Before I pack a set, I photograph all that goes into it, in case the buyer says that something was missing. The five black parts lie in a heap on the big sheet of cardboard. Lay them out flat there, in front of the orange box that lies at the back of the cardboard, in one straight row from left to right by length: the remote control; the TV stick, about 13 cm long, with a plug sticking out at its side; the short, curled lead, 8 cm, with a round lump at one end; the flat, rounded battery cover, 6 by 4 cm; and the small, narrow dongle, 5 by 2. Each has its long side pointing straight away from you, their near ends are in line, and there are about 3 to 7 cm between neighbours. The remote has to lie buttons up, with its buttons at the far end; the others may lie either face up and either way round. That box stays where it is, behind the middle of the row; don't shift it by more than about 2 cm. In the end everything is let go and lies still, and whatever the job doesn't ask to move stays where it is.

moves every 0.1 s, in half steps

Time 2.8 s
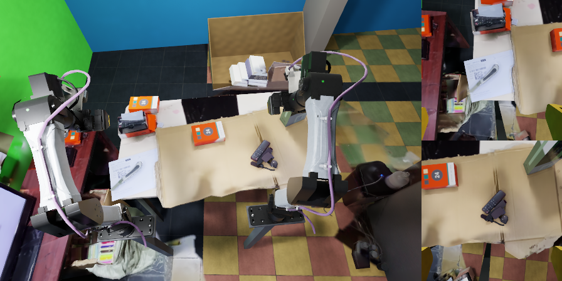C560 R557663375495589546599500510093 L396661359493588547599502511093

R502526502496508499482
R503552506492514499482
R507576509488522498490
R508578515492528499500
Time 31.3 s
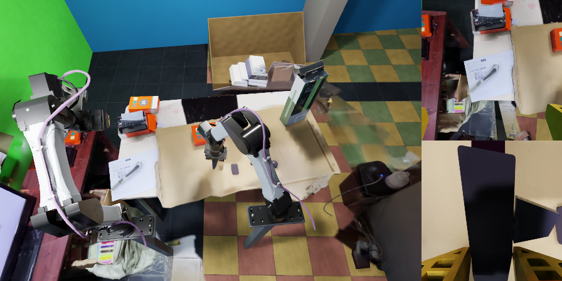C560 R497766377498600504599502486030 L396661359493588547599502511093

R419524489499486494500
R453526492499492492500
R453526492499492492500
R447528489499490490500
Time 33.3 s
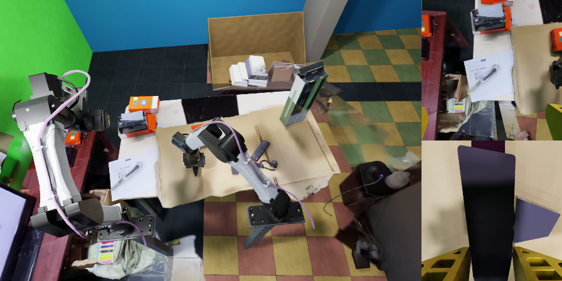C560 R473776372501600503600499507030 L396661359493588547599502511093

R485536510506498501500
R484534512506498501500
R487530510506498501500
R487530510506498501500
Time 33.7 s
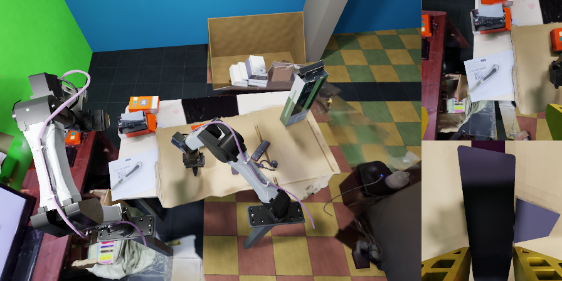C560 R472777372501600503600499507030 L396661359493588547599502511093

R489532509
R489532509
R491526507
R496516503
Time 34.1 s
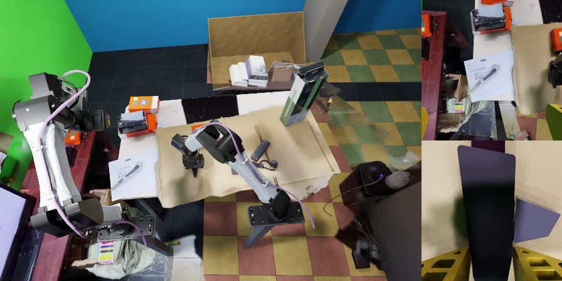C560 R471780373501600504600498508030 L396661359493588547599502511093

R495504505
R497502504
hold
hold
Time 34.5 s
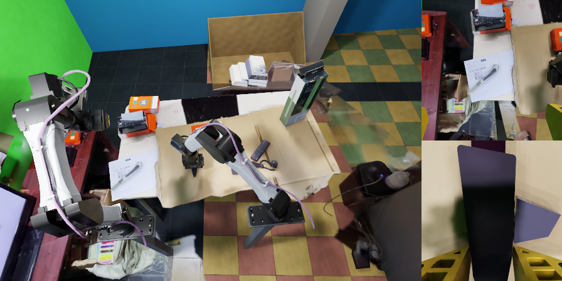C560 R471781373501600506600499508030 L396661359493588547599502511093

hold
R500500500500500500528
R500500500500500500528
R502500500500500500517
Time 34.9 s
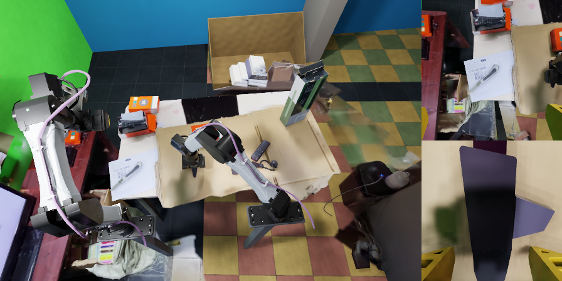C560 R471781373500600506600499508056 L396661359493588547599502511093

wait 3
R500496500
R500490500
R498484502
R498476502
R498466502
R498456502
R498440502
R498426502
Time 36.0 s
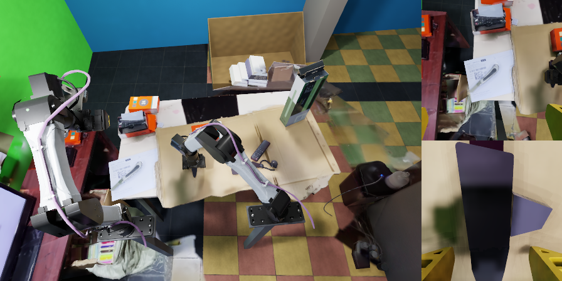C560 R471780373502600505600498508057 L396661359493588547599502511093

R515404506500492502500
R533390509500482502500
R564404507500472502500
R591432502496466499500
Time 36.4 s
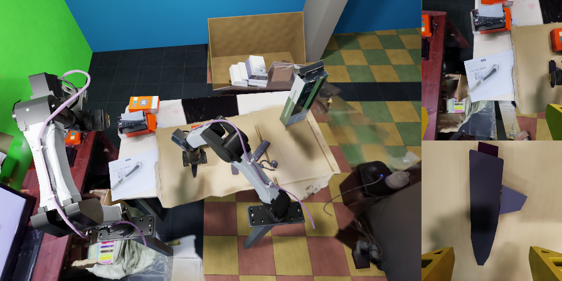C560 R473770373500600506599499516057 L396661359493588547599502511093

R603460502494466497500
R596472505496462501521
R582472507499460508521
R571466512501458510512
